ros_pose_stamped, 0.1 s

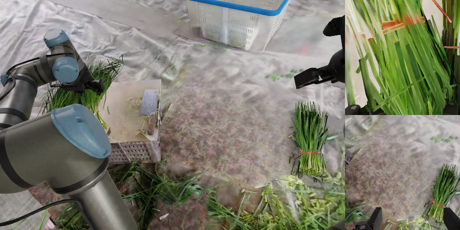R 383 -364 604, 48 -1 -88, -1 -100 1, 88. L 703 370 366, 0 0 -100, 16 99 0, 65. Camera 16 8 1046, 60 2 -80, -11 -99 -11
right_pose: {position: {x: 0.3826, y: -0.3639, z: 0.6037}, orientation: {x: 0.969, y: -0.003, z: 0.247, w: 0.006}}
right_gripper: {position: 0.0876}
left_pose: {position: {x: 0.7029, y: 0.3703, z: 0.3660}, orientation: {x: 0.083, y: 0.997, z: 0.001, w: 0.001}}
left_gripper: {position: 0.0649}

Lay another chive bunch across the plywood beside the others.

left_pose: {position: {x: 0.7014, y: 0.3702, z: 0.3273}, orientation: {x: 0.082, y: 0.997, z: 0.001, w: 0.000}}
left_gripper: {position: 0.0256}
